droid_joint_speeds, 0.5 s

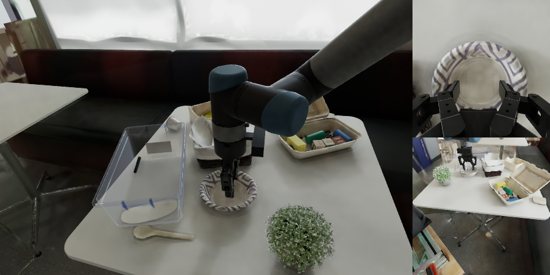R joints -185 -66 113 -137 -90 149, 552 86 51, 0 0 -100, -44 90 0, 58. Camera 265 469 517, 57 -61 -55, -76 -64 -8

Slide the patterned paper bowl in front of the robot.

[0.00, 0.03, 0.01, -0.03, 0.00, 0.00, 0.32]
